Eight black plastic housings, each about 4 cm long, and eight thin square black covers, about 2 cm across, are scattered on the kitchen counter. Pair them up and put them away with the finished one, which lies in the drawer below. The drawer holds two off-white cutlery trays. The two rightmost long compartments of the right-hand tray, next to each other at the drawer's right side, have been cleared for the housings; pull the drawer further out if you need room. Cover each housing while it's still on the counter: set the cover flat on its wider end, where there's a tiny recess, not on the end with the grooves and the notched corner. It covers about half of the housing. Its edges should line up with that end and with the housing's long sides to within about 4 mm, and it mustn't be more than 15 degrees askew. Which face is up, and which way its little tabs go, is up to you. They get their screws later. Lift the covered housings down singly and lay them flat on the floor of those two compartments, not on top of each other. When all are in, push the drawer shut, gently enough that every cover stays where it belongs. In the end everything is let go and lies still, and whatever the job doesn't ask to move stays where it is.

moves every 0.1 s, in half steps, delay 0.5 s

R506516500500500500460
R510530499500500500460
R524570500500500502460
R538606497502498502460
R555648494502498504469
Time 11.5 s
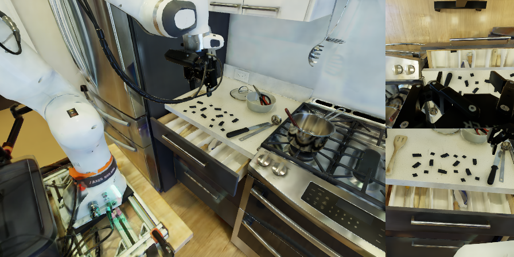C539 R507589417509600499434507574087e411487349

R567676493502496506478
R573692493499496508487
R577698495499494510500
R581698496499494510500
R586694500501494508500
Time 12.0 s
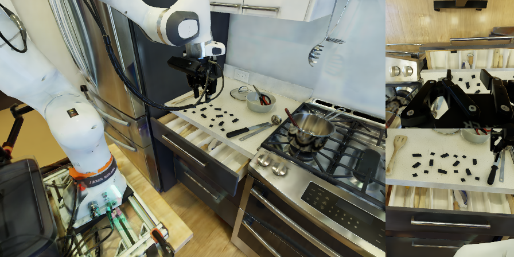C539 R510598417509600499434506574053e416487353

R588694500502496506500
R586694502500496506500
R568678505
R553660512
R537620513
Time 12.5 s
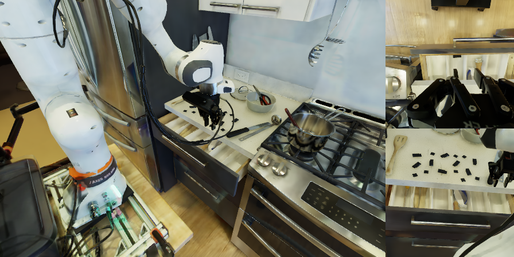C539 R519631416503600500432502573036e440491371

R527586514
R516556507
R508536501506498496500
R499522492506498496500
R491512483
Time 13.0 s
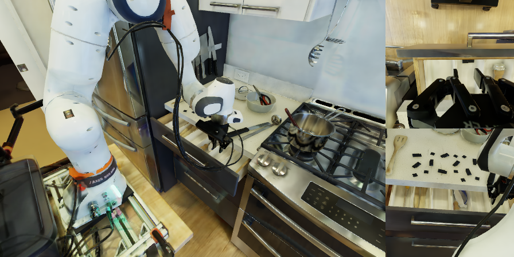C539 R529664414499600498430501572036e464507387

R482506477
R474500472
R463496463
R455492457
R440488444
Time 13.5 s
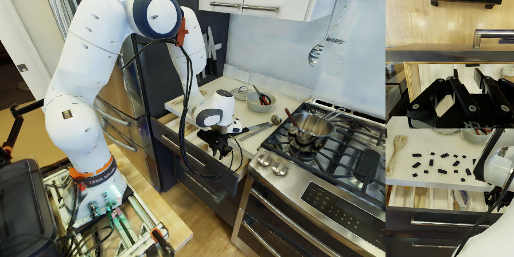C539 R529675414500600498430501571036e471515390

R417488424
R399488404500500506500
R382488389497500508500
R374488381495500510500
R372488379495500510500
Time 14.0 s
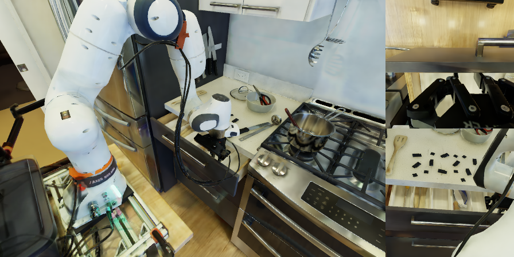C539 R527676411502600500430502571036e472515388

R374488381497500510500
R380488385497500508500
R387488394498500506500
R395488402
R406488415
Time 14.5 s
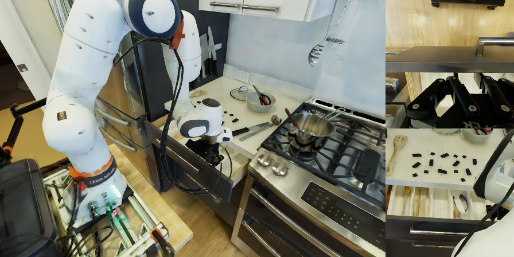C539 R518676402504600501430502571036e472512384

R417488424
R429488435
R436488443
R443488452
R449488456
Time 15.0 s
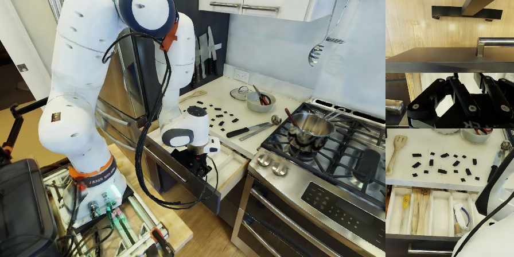C539 R503676387502600500430502572036e471509377

R453488460
R455488461
R457488463
R458488465
R460488467
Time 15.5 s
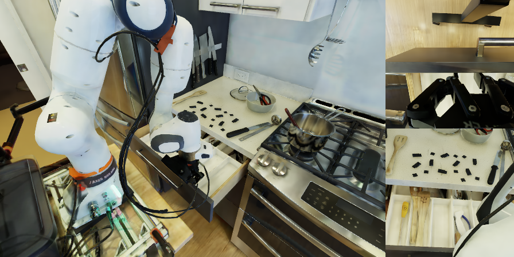C539 R496676380502600499430502572036e471509374

R464488471
R466488473
R468488474
R468488474
R470488476
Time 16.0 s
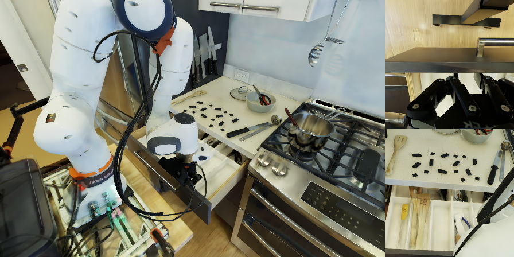C539 R493676377502600500430502572036e472509372

R472488478
R475490482
R479490484
R485494489
R490496493
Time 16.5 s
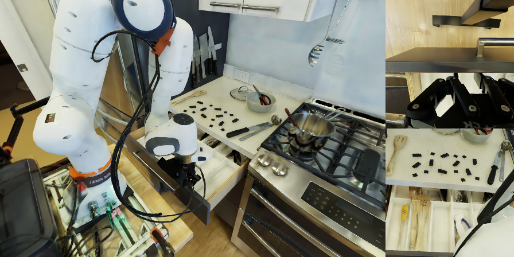C539 R492676376502600500430502571036e472508371

R494498498
hold
hold
hold
R506486506
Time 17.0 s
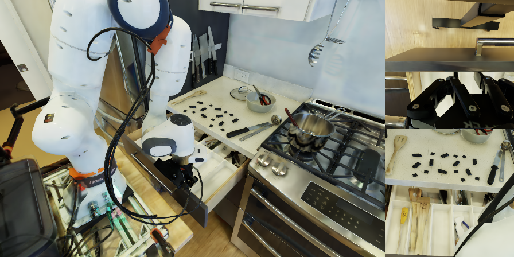C539 R490675374501600499430501572036e471507370

R513474513
R521434520
R528398526
R538370559
R548352590
R556360642502500494500
R557376681504500494500
R562396701502502494500
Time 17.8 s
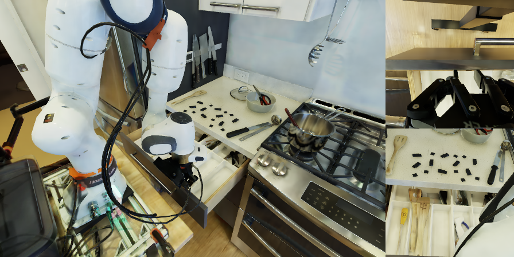C539 R489672374499600499430500571036e466503369

R567414709502502494500
R569426713
R569432717
R566436721
R566440725
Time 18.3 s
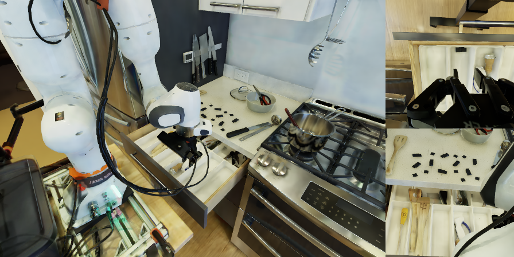C539 R494651389498600499429499570036e441490368

R566444729
R563448733
R561450735
R559452739
R557454741
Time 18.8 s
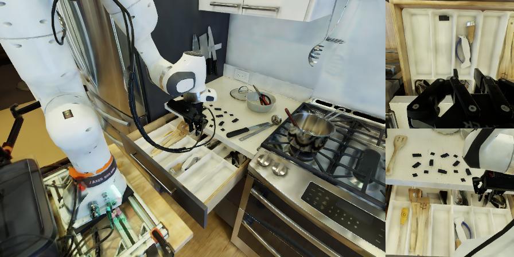C539 R501636421500600500429500570036e436490371

R555454743
R553454744
R550454746
R545460732
R540466719
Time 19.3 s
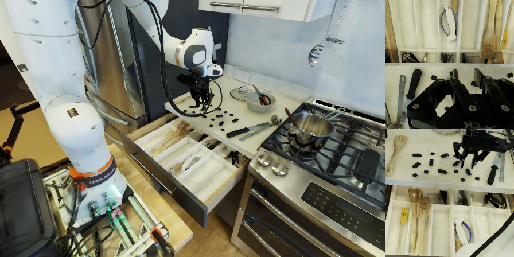C539 R510624454501600500429501570036e443494381

R529480681
R521492650
R510502613
R500506586
R493506568
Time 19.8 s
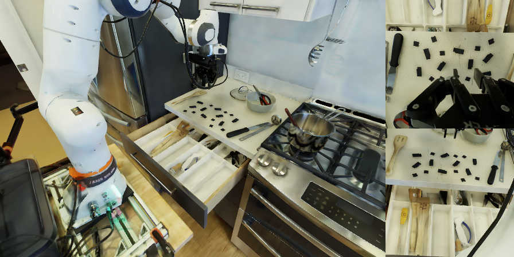C539 R519613486500600500429501570036e452505395

R486506559
R482504555
R480504555
R484502551
R495496542
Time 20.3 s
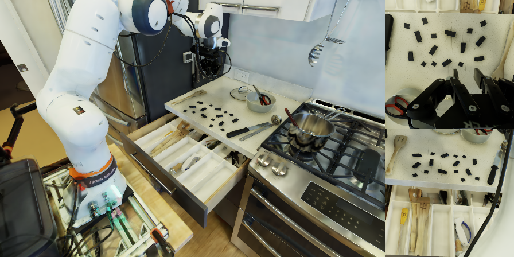C539 R524610501500600499429500571036e458516405

R506488527
R513482511
R514484501
R508490495
R505496492
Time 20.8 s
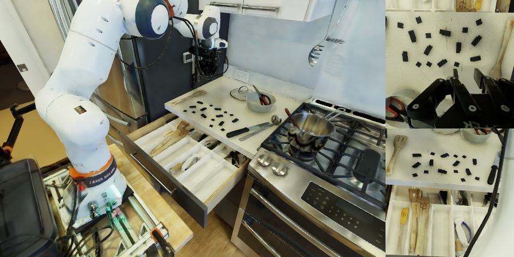C539 R521613506499600498429501571036e458519408

R501502492
R496502494
R494502496
R494502496
R494502496
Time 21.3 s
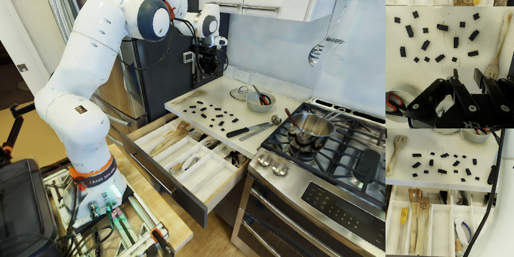C539 R522610509501600500430501571036e458520410

R494502496
R494502498
R496500498
R496498500
R498496500
R498496500
R498496500
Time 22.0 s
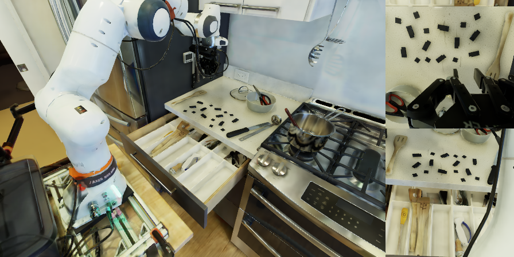C539 R523611508500600500430501572036e458520410

R498496502
hold
hold
hold
hold
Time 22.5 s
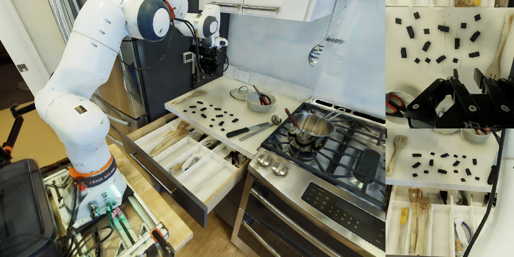C539 R522611508500600499430501571036e458520410

hold
R501510492
R501518482
R502540450500494500500
R506558422500490502500
R506580388500482502500
R506594366500478500500
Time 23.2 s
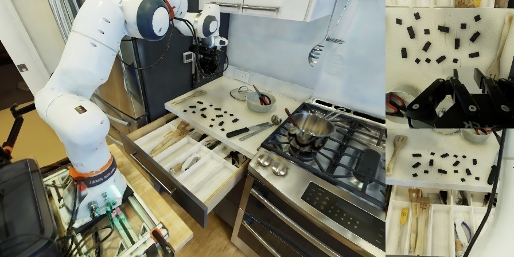C539 R522611508500600499430501571036e458519409

R503600354500474500500
R497600349500472500500
R495596351502472500500
R494592357502472500500
R495580379502476498500
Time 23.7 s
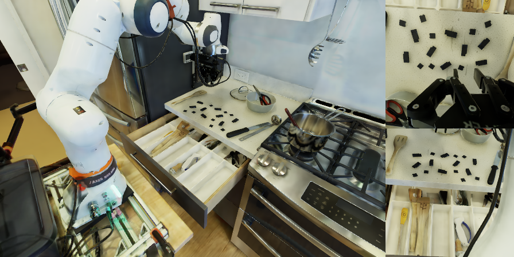C539 R523621498500600499425501567036e458516405

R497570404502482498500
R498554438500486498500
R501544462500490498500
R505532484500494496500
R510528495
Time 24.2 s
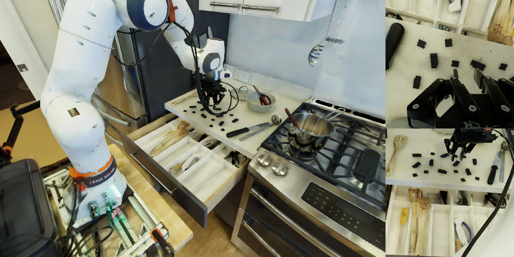C539 R524642471499600499415500553036e460511397

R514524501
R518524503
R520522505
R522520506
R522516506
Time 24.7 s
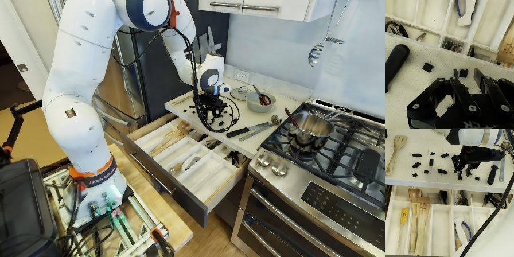C539 R522652459499600500412499548036e462510394

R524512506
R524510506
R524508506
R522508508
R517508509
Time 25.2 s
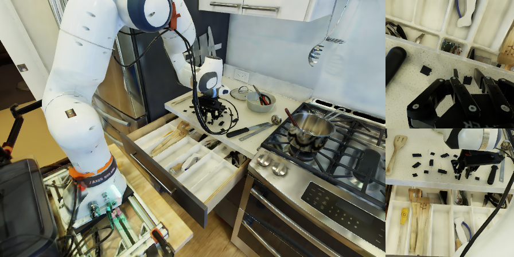C539 R521654459499600500412499548036e463511395

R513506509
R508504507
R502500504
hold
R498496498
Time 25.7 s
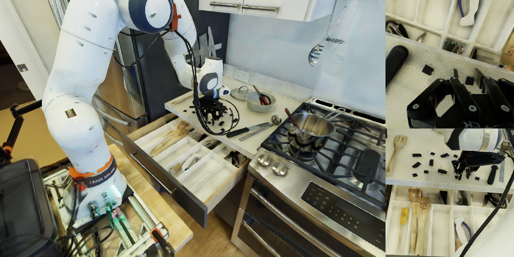C539 R523655458500600500412500547036e463512395

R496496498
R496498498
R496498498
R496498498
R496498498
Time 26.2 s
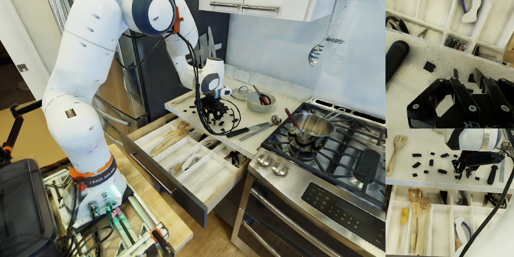C539 R525656460501600500412501547036e465513396

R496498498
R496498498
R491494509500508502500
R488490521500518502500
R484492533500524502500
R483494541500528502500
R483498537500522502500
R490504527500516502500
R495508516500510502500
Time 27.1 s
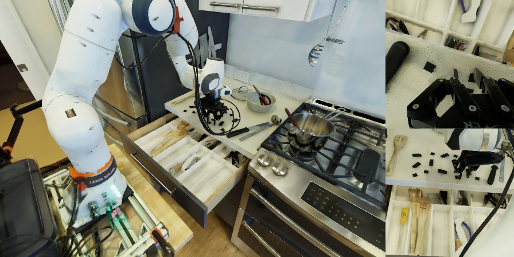C539 R525656460501600500413501549036e464513396

R499508508500506502500
R502508506
R502506506
R501506508
R501506508
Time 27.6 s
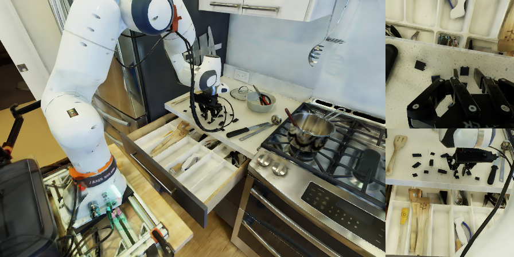C539 R522655465501600500420501559036e463513398

R499506508
R500504504
hold
hold
hold
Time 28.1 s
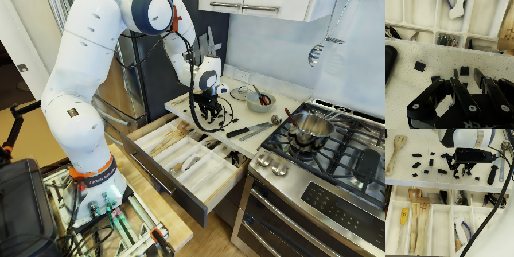C539 R522655465501600500421501561036e463514398

hold
hold
hold
hold
hold
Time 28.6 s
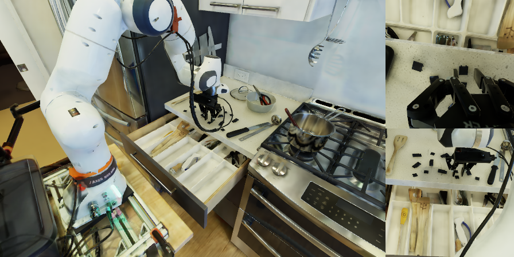C539 R522656466500600500421500562036e463515399

R498506500
R498512500
R498518500
R500516500
R502516502
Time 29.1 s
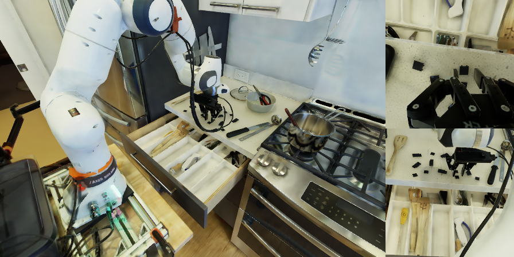C539 R522656466500600500421500561036e463515399

R504514504
R506510504
R506508504
R506506506
R506504506
R506504506
R506504506
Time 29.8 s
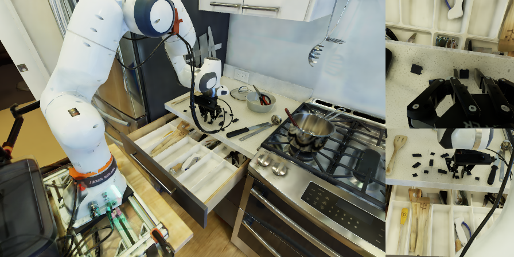C539 R521658465499600499421500561036e464515400

R506504504
R504504504
R504504504
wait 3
R500498500498500500464
R500498498498500500464
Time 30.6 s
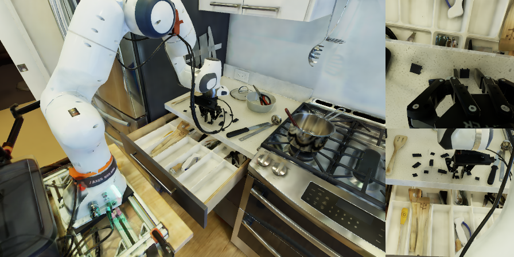C539 R522659466500600500421500561036e464516400

R500498498498500500466
R498500498498500500475
R498500498498500500483
R498500498498500500483
R498500498498500500483
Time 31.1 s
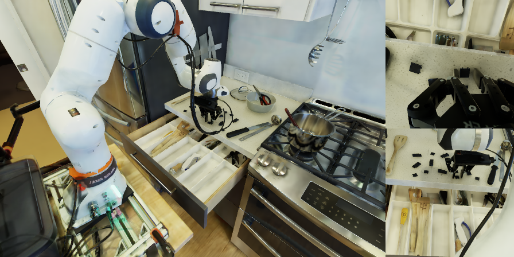C539 R522659466500600500421500561029e464516400

hold
hold
hold
hold
R498488496
R498474498
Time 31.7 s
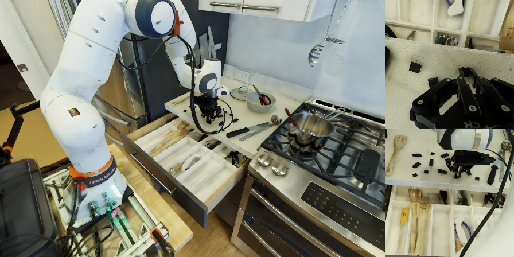C539 R522659466501600500421500561017e464516400

R495450512500504502490
R492428526
R481430565500510502490
R471442598500514502490
R461466630502518502490
R457488647502518502490
R464510644502518502490
R472528634502516504490
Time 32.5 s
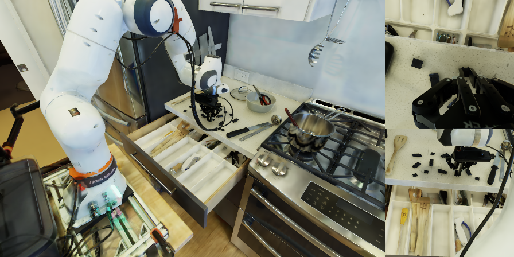C539 R523655468501600499421501562017e463516401

R487532601502512504490
R499530574500510504490
R507520545500508502490
R510510525
R507502515
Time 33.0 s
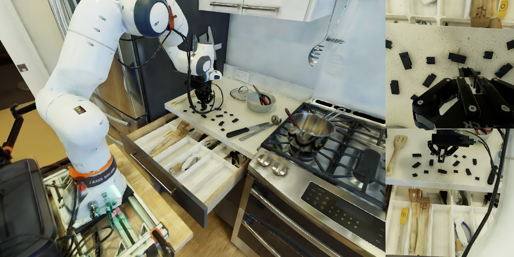C539 R515648490501600499427501568017e459518407

R503498508
R500498506
R498500506
R498502504
R496502502
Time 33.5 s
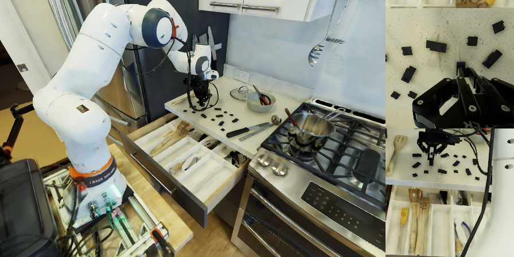C539 R514652501501600499430502571017e459527414

R496502502
hold
hold
hold
hold
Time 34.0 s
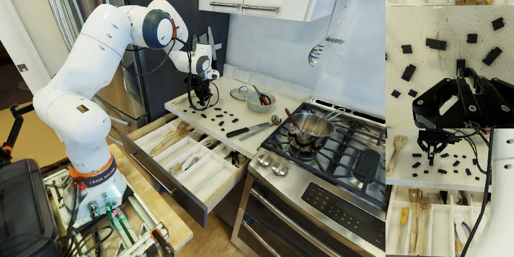C539 R515652502501600499431501572017e459528415

hold
R500508496
R501514492
R501518490
R501522488502498500490
R503522488
R503520488
R503518490
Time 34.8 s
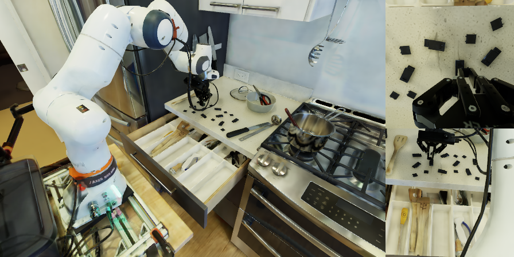C539 R514652502500600499431501573017e459528415

R504516494504496498490
R502512496504496498490
R504508496506496498490
R504504498506496498490
R504504498506496498490
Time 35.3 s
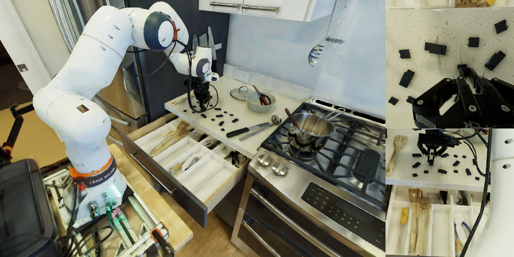C539 R514655501499600498431501573017e460529415

R504504496
R504504496
R502504494
R500502494
R496498496
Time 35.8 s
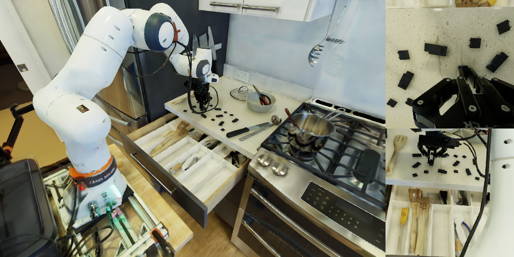C539 R514657500499600497431501572017e460530415

R496496496
R496496496
R496496496
R496496496
R494496496
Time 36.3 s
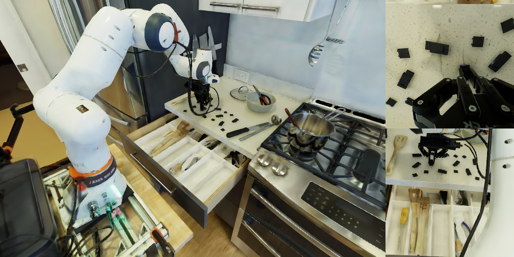C539 R515657500500600500430500572017e460530415

R494496496
R494496498
R496496500
hold
hold
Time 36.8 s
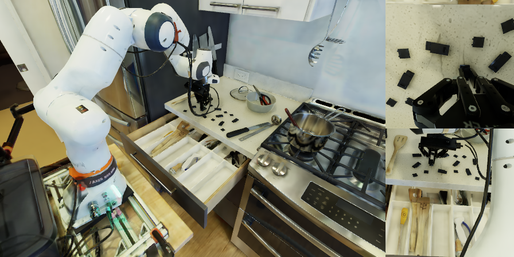C539 R515657500500600500430500571017e461529415

R502498502
hold
hold
hold
R504500504
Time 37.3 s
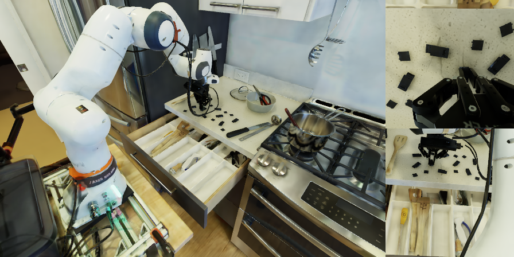C539 R514657499500600500430500571017e460528414

R506500506
R506500506
R506500506
R506500506
R506500506
R506500506
R504502504
R504504502
R502506500
R502506500
R502506500
R502506500
R502504500
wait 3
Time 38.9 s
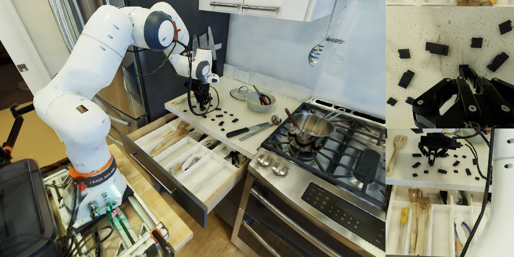C539 R514656500500600501430500571017e460528414

hold
R500498500498502500519
R498500500498502500519
R500500500500502500519
R500500500500502500512
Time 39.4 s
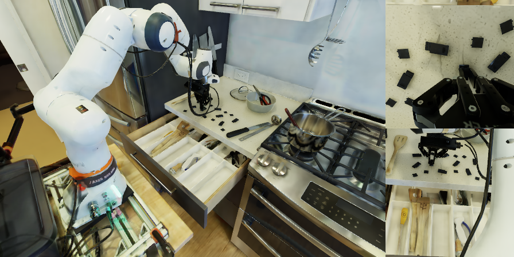C539 R514657500500600500430500571017e461529415

hold
hold
hold
hold
hold
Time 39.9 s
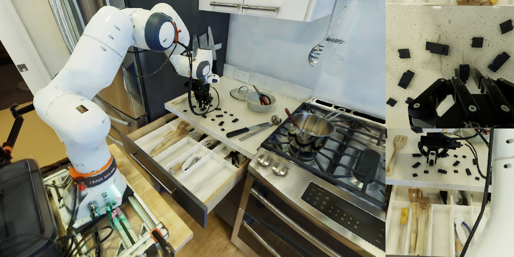C539 R514657500500600500430500571034e461529415

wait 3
R500506500
R500510500
R500512500
R500512502
R502508502
R502504504
R504502504
